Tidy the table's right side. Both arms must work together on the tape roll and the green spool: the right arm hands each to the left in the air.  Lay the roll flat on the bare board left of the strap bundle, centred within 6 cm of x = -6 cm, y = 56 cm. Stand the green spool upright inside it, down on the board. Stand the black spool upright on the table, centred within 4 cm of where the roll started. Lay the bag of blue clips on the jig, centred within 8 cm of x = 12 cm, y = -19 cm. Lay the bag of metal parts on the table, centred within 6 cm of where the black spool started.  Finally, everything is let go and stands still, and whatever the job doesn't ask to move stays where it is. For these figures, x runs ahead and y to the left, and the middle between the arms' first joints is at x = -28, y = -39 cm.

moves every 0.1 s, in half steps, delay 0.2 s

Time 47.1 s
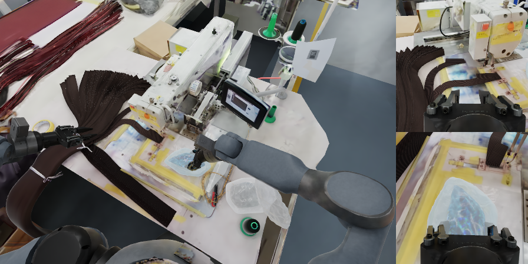C560 R483717335448584516530500596058e579611267 L392678350557562554570499428035e352619219

R499496506
R499496506
R499496504
hold
hold
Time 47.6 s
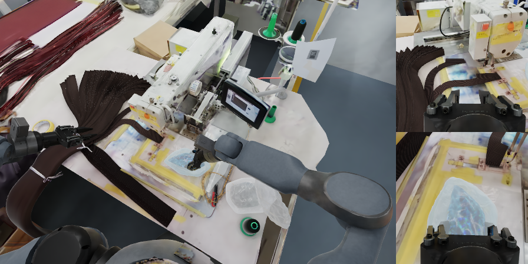C560 R483718335448584516530500595058e580612267 L392678350557562554570499428035e352619219

hold
R500498500500500500527
R502496500500500500527
R502494500500500500523
R504494499500500500507
R509482496
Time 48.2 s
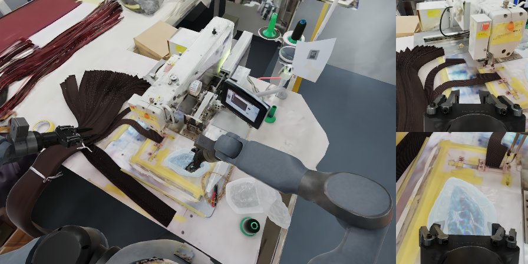C560 R483717335448584516530500595080e580611267 L392678350557562554570499428035e352619219

R517468492
R532436486
R542414477
R554410479502504501500
R564420476502508501500
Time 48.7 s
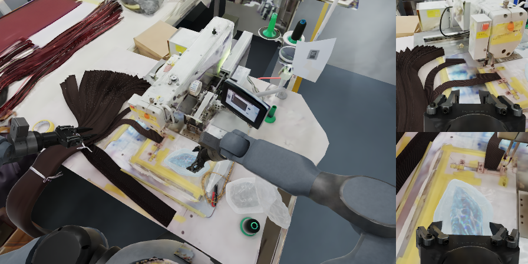C560 R488708333448584516530501595084e585606262 L392678350557562554570499428035e352619219

R571450479503512503500
R566470484503512505500
R564484484501514506500e534476444
R567488488503516505500e530476443
R571494489503516503500
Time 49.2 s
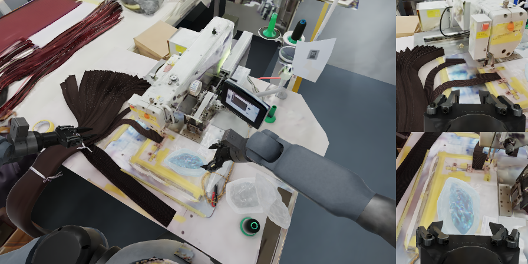C560 R504693329447581523539499592084e597597246 L392678350557562554570499428035e352619219

R571498487501516506500
R569496489503518505500
R574496490503518505500
R569494489503516505500
R572496491503518505500
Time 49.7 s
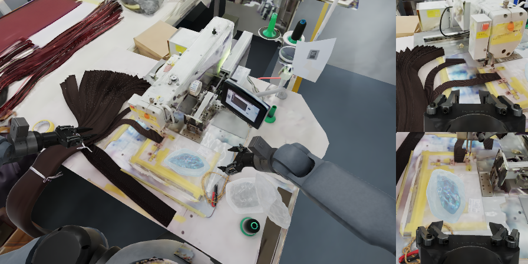C560 R524690327447577535554499584084e606596228 L392678350557562554570499428035e352619219

R570496491503518505500
R570496491503516505500
R572498499505518505500
R573502503506520507500
R571506503506520507500
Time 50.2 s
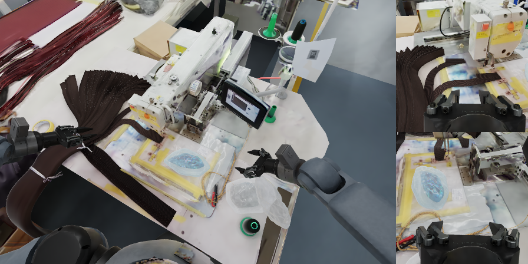C560 R541689325450573545566499575084e611599214 L392678350557562554570499428035e352619219

R572512509505522505500
R572512516507522504500
R570514518508522506500
R569518522508524506500
R566522527509524504500
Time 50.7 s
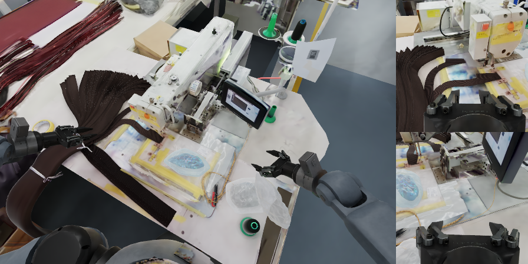C560 R559689329456567559579498562084e614603204 L392678350557562554570499428035e352619219

R562522528509522504500
R561524532509522504500
R561522541511524503500
R557524542511522503500
R546524546509522504500
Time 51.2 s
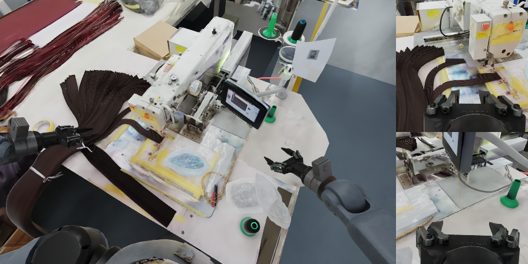C560 R577694338469558575591496541084e615609203 L392678350557562554570499428035e352619219

R544524553509524504500
R536522555511522503500
R531524558509520504500
R521524563509520504500
R516520566509520502500
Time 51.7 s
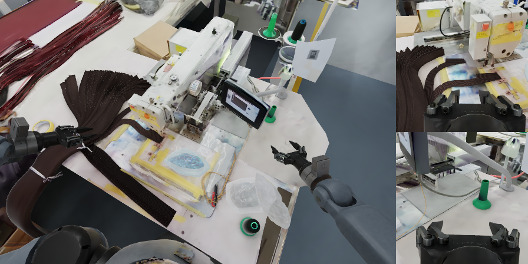C560 R587698350482550585597496523084e614615210 L392678350557562554570499428035e352619219

R510522566507518502500
R504518569509516504500
R503518563509514502500
R503516538504510501500
R504510532502508501500
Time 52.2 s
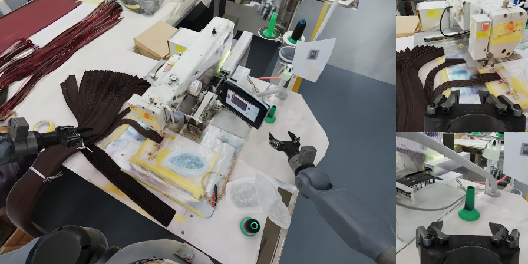C560 R589702367495543590600498506084e611622225 L392678350557562554570499428035e352619219

R504508534504508501500
R498508533504508501500
R500510527502506501500e484498535
R501506522502504501500e485490532
R504504516501504498500
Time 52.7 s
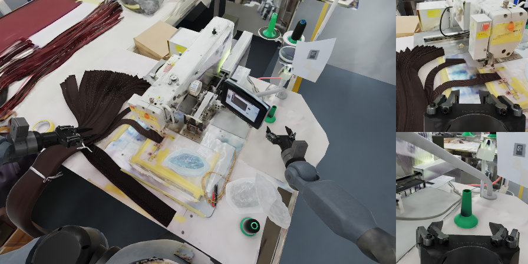C560 R589705377502539592600500498084e607627234 L392678350557562554570499428035e352619219

R503504512
R501506512502502500500
R503506512
R500506510500504502500e490494519
R498502511e489490521
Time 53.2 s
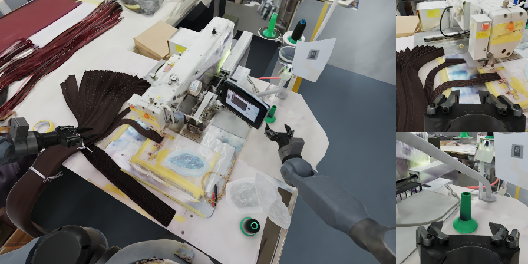C560 R590706380504538592600499496084e605626239 L392678350557562554570499428035e352619219

R498502507
R505502503
hold
hold
hold
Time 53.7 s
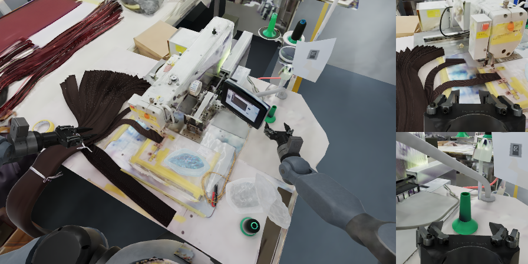C560 R590706382505538593600500494084e603626241 L392678350557562554570499428035e352619219

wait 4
R500504510500500500476
R501508520500500500476
R503516538500500500483
R505522554500502500495
R509522555
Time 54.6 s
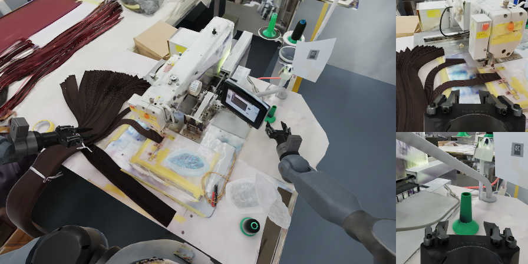C560 R590707385505538593600500495063e601627244 L392678350557562554570499428035e352619219

R509520547e463514544
R513516536e468508539
R509508520
R510506516
R506512517
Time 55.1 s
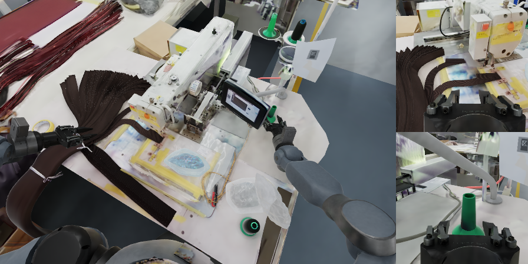C560 R590712397506537593600500494060e593632254 L392678350557562554570499428035e352619219

R502512518
R504508516
R503506512e485498516
R502506510e485496516
R503504512
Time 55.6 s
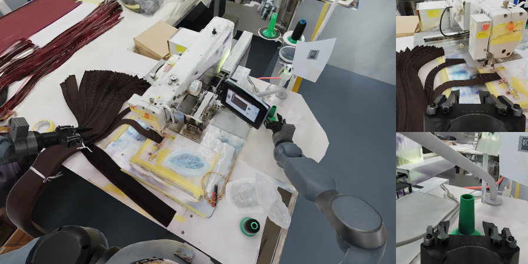C560 R591714400506537593600500494060e590634257 L392678350557562554570499428035e352619219

R505502511
R502506508
R500506502
hold
hold
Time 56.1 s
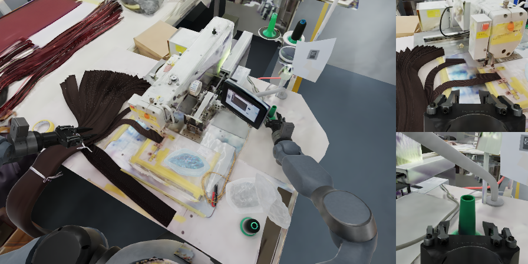C560 R591714403506537593600500494060e587634260 L392678350557562554570499428035e352619219

hold
R500502500500500500460
R500502500500500500460
R500502500500500500460
R500500500500500500470
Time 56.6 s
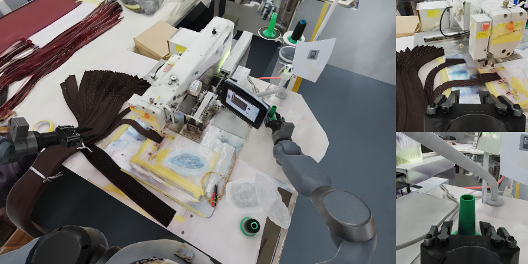C560 R591715403506537593600500494039e587634260 L392678350557562554570499428035e352619219

R500500500500500500472
R500500500500500500472
R500500500500500500472
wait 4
R499490494 L509498496500502500520
R497478488 L519496493500506500520
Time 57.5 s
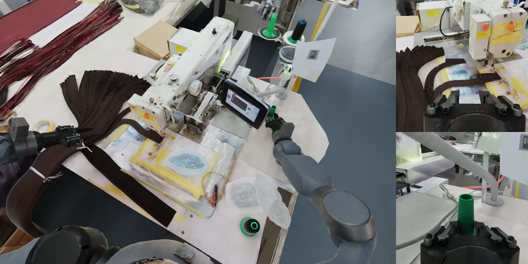C560 R591715403506537593600500494029e588633259 L392678350557562554570499428035e352619219

R497456478 L540492488500510500514
R496440468 L553490483502514500500
R492440459500496500490 L561490481502516500500
R484446452500492500490 L559490481500516500500
R484458442500490500490 L561490481500516498500
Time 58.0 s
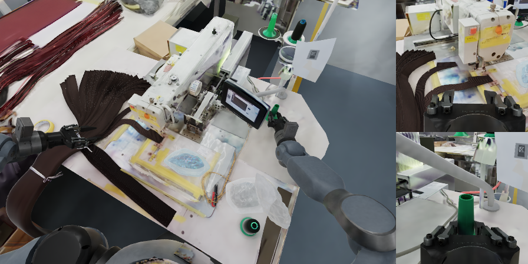C560 R591704397505537593600500494029e594625253 L401676348562561550563499423055e352619220

R483464438500490500490 L559490480500514498500e498510507
R482476432500486500490 L559490480500514498500e498510507
R479480431500484500490 L561488481502516500500
R485484430498486500490 L559488481502516500500
R481482430500484502490 L559488481501516498500
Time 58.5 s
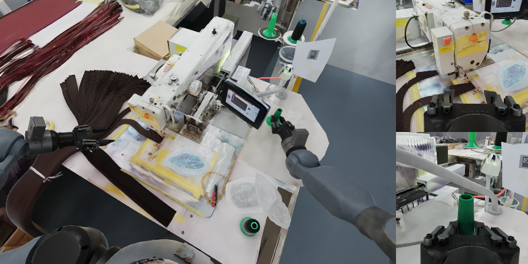C560 R587696383497537593600499504029e603615242 L414674344568560542554498416055e352620221

R481482430500484502490 L559490481501516498500
R485486430498484500490 L559488480502516500500
R484482432500484500490 L559488480500514500500
R485484430500486500490 L559488480500514498500
R485486430500484500490 L559488481501516498500
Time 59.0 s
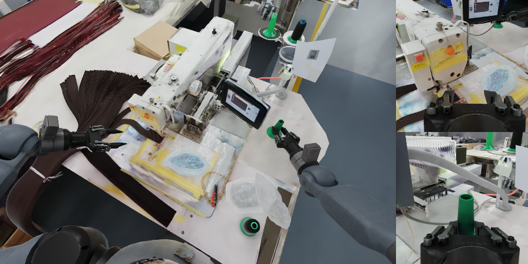C560 R583692365483537591598500518029e610609227 L428671339573559534543499410055e350620226

R483482430500484502490 L559488481501516498500
R487482431500486502490e514496429 L559488481501514498500
R483482430500484500490e511500427 L559490481500514500500
R478482435500484500490 L559490481500514500500
R471480439500484502490 L560490483501514498500
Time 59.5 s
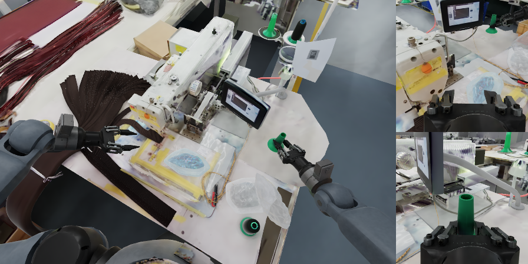C560 R579688347470538588595500532029e613606210 L443669335577558525531499405055e349621232

R458484444500484502490 L558492484501514498500
R449486453500484500490 L558492484500514498500
R437488468500484500490 L558492484500512500500
R431488480500486502490 L558494486502512500500
R427492489498488500490 L560494483501512498500e501490547
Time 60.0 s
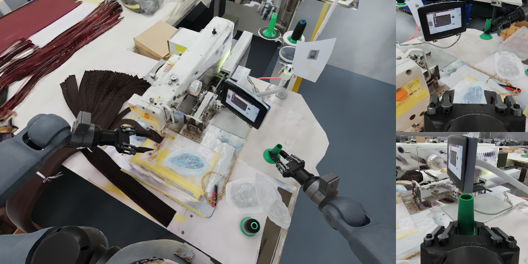C560 R568684333456537582588500547029e614605199 L458666332580557515519499402055e348621244

R425492496498488500490 L558494486500512498500e502488549
R423490498500488500490 L558496484500512500500
R425492498502488500490 L558498486500510500500
R424494494500488502490e499506523 L558498486500510498500
R424494494500488502490e499508523 L557496488500512498500
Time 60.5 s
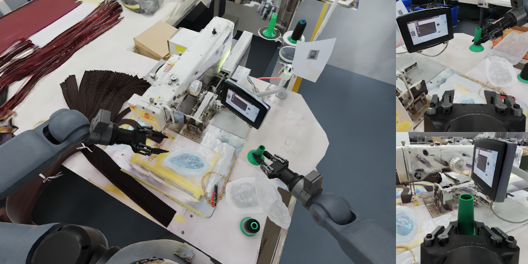C560 R549682332448538577583500556029e614603204 L473665329582557507509499400055e349620257

R426496491500488500490 L557496488500512500500
R425496489500488500490 L555496491500510500500
R424498485500486500490 L555496491500510498500
R424498483500486500490 L556496493500510498500
R456498490500492502490 L530498497
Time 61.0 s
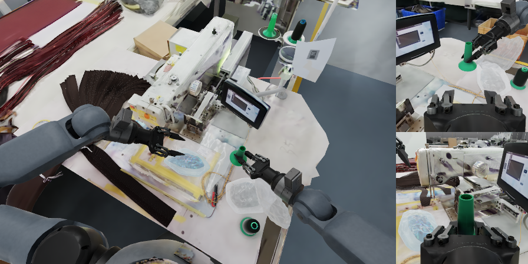C560 R533681330441537571577500564029e613603210 L487664326583556500500499400055e352620270

R461498491500494502490 L526498498500504500500
R459498491500494500490 L533498498500504500500
R452496489500492500490 L535498493500506498500
R474498494 L516500500
R478500495500496500490 L515500501500502500500
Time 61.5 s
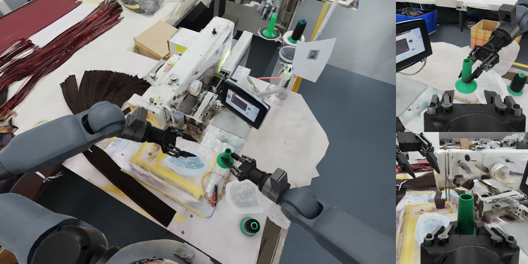C560 R520681327435537567572500570029e612603215 L497664324583555494494499400055e356621281

R476500495 L516500498
R476500495500496500490 L517500496500504500500
R480500495 L514498497
R485498497500496500490 L510498500
R485498497 L509498502
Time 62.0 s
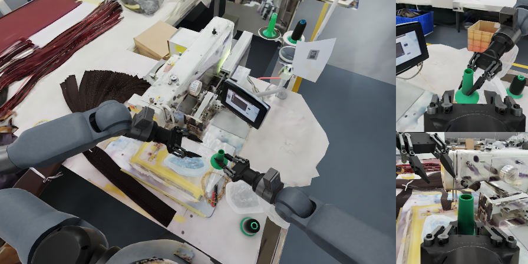C560 R515681326433537565570500572029e611603218 L501664324583555492491499400055e358621286

R487500499e500508502 L510498500500502500500
R489500497498498500490e500510502 L508498500
R488500495 L508498500
R494498499 L504498501
hold
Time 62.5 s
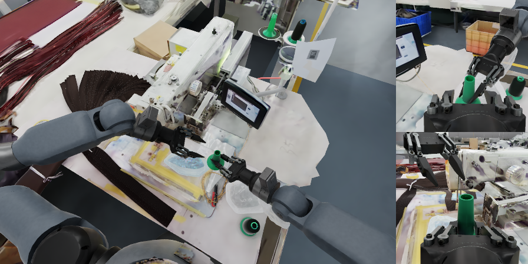C560 R511681326432538563568501574029e611604220 L504664323583555491490499400055e359621289

hold
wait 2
L508504500
L516510498
L529520493500502500500
L533524492
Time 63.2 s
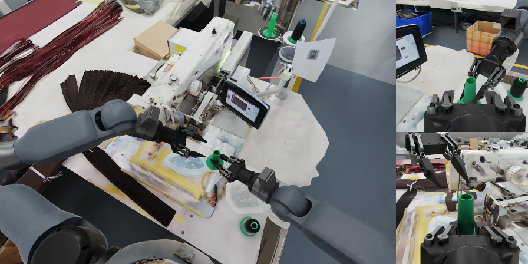C560 R511681325432538563568501574029e611604220 L505664324583555492490500400055e360621290

L531522491
L516512496
L513510495
L516512496
L515512494
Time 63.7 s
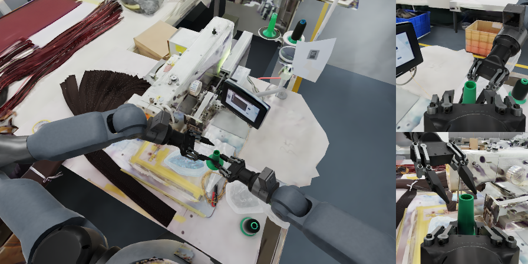C560 R510681325432538563568501574029e611604220 L512667323583555491490500401055e364621296

L512510497
L510510498501500498500
L510510498
L509512494
L511508493
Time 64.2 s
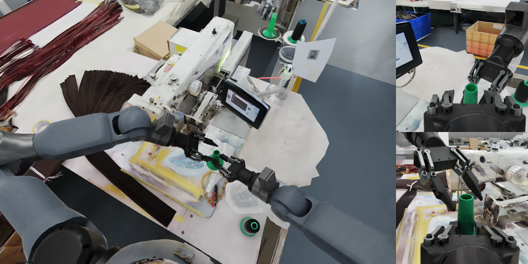C560 R510681325432538563568501574029e611604220 L515670323584554492490501400055e366621299

L507506494
L503504495
L501502496
L501502496
L501502496
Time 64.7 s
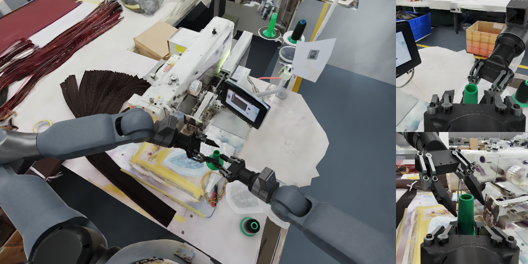C560 R510681325432538563568501574029e611604220 L516671322584554492490501401055e367621300

L501502496
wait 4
L500500500500500500460
L500500500500500500460
L500500500500500500460
L500500500500500500475
L500500500500500500477
L500500500500500500477
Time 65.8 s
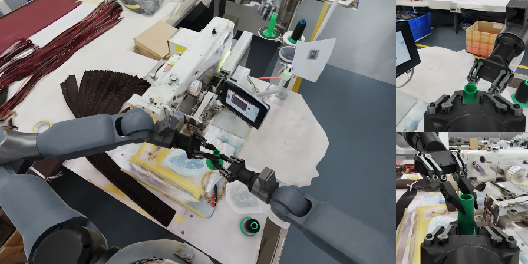C560 R510681325432538562568501574029e611604220 L516671322584554492490501401024e367621300

L500500500500500500477
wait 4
R502500500500498500540 L498500500
R502500500500498500540
R502500501502500500540 L496500501
R502500500502500500540 L496500501
R508500490499494496536 L476500504500498502490
R516498482498488492525 L458500506500496502490
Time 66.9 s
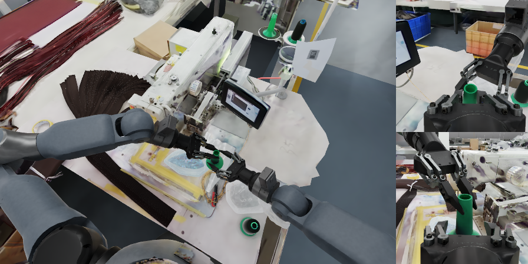C560 R511681326431537562567500574078e611603219 L516671322584554492490500401024e365621297

R529494483499486488511 L443500510500492500490
R532496480496484484500 L434500508500492500490
R534496479496482484500 L430500509499492502490
R535494481498482484500 L432500508500490502490
R537500483498482484500 L431498511500490502490
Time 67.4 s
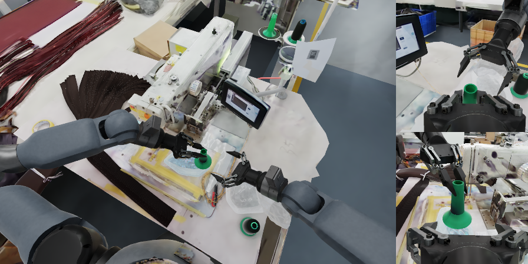C560 R514680320427545552557497582102e611599216 L503671323584555495495500400024e358621287

R533502482499482486500 L430498509500492500490
R533508484498484484500 L432498515500490500490
R531512484498482484500 L429500513500490502490
R529514485496482484500 L429500513500490502490
R530518487496482484500 L430500517500488500490e487508429
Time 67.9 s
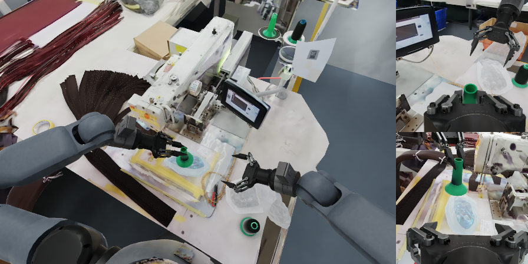C560 R521681314426556537541493591102e610594214 L485671325583556502503499400024e351619268

R528520487499482486500e495496512 L429502521500486500490e489510431
R528520487499482486500e495498514 L429500523500484502490
R526522488497482486500 L429500523500484502490
R524522490498482484500 L429500523500484502490
R528524489498482484500 L426504526500482502490
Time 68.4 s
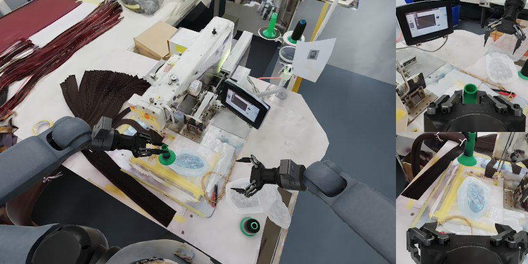C560 R528686308429568521522492597102e608591218 L466671329582556511515498401024e348620249

R528526487497480486500 L426504526500482502490
R528528489497482486500 L426504524500482502490
R526532490496482484500 L428502526500482502490
R526532488496480484500 L428502526500482502490
R526532488496482484500 L426502526500482502490
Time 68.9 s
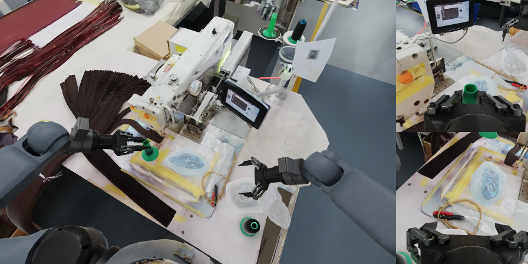C560 R534693305437577508503493600102e605589225 L448672334578557523530498405024e349619235

R526532488496482484500 L424504527500480502490e507510461
R523532486497480486500 L426504526500480502490e508512465
R524528488497482486500 L433502522500482500490
R522524490497486488500 L441502520500486500490
R517520492498488490500e497506513 L451502518500488500490
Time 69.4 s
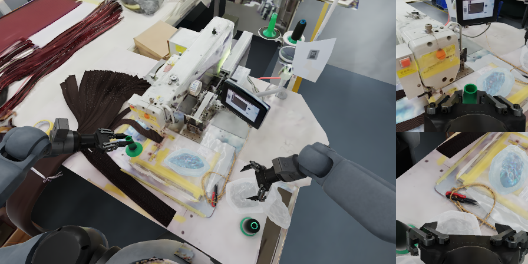C560 R539700302446584496487496599102e602588231 L433673339574558534543499410024e350620227

R511514495499494494500 L472500511500492500490
R506508499499496496500 L475500508500494500490
R508508498499494496500 L474500510500494502490
R507510496499494496500 L472500511500494502490
R507510496499494496500 L477500508500494500490
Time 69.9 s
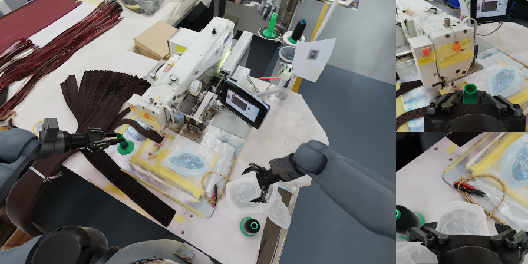C560 R542704300452587490478499598102e601588234 L423673342571558540550499413024e351620223

R507508496499496496500 L479502507
R507508496499496496500 L483500506500496500490
R507508496 L485500506500496500490
R507506496500496498500 L483500506500496502490
R507508496499496496500 L481500507500494502490
